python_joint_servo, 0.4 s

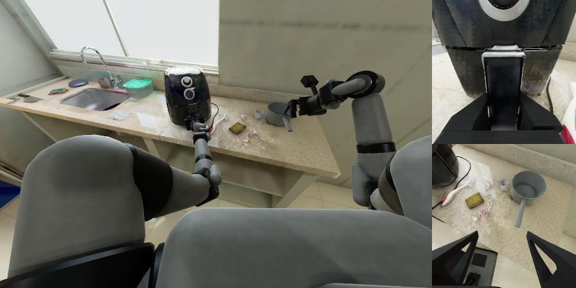R joints -16 33 15 -124 66 90 20, 566 -275 226, 65 12 -75, 19 -98 0, 90. L joints -11 -26 22 -70 -26 -1 6, 736 202 79, 95 29 -15, 29 -96 0, 29. Torso joints 704. Base. Camera 62 62 541, 70 0 -71, 1 -100 1
right.servo_j([-0.286, 0.584, 0.264, -2.157, 1.144, 1.565, 0.344])
right.gripper.move(0.090)
left.servo_j([-0.184, -0.457, 0.380, -1.219, -0.455, -0.022, 0.105])
left.gripper.move(0.029)
torso.move(0.704)
base.move(0.000, 0.000, 0.000)

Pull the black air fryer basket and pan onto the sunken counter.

right.gripper.move(0.089)
left.servo_j([0.007, -0.510, 0.270, -1.484, -0.507, 0.094, 0.075])
left.gripper.move(0.000)
